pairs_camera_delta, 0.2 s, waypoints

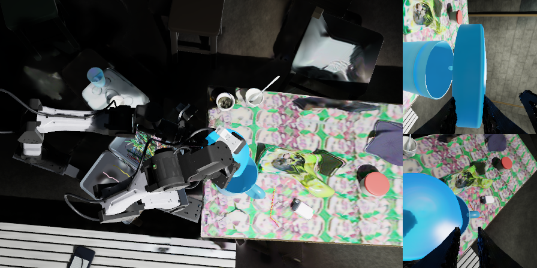R 85 81 866, 64 1 77, 66 51 -55, 21. L 5 29 974, 92 34 17, 25 -23 -94, 26. Camera 1782, 0 -30 -95

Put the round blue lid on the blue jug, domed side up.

R: position x=+0 y=+0 z=+0 rotation rx=-0.1 ry=+0.0 rz=-0.1 grip=-1 | L: position x=+17 y=+16 z=+11 rotation rx=+0.2 ry=-2.3 rz=-0.4 grip=-17
